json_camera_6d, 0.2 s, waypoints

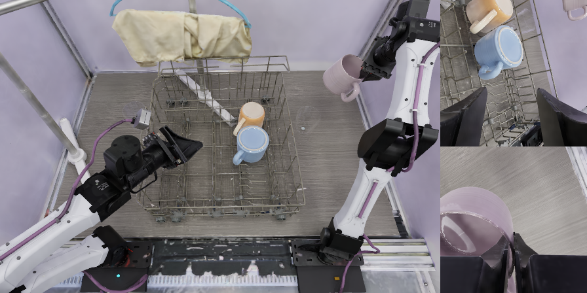R 435 -215 803, 12 -3 99, 87 48 -9, 6. L -78 -2 705, 61 -55 58, 58 -19 -79, 53. Camera 856, -1 -50 -87
{"right": {"position": [0.435, -0.215, 0.803], "rotation": [0.471, -0.878, -0.085, 0.873, 0.478, -0.093], "gripper": 0.006}, "left": {"position": [-0.078, -0.002, 0.705], "rotation": [-0.544, -0.815, -0.198, 0.580, -0.195, -0.791], "gripper": 0.053}}

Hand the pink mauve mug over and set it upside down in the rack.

{"right": {"position": [0.370, -0.214, 0.725], "rotation": [0.631, -0.774, -0.062, 0.761, 0.601, 0.242], "gripper": 0.000}, "left": {"position": [-0.073, -0.055, 0.677], "rotation": [-0.753, -0.645, 0.133, 0.173, -0.388, -0.905], "gripper": 0.060}}
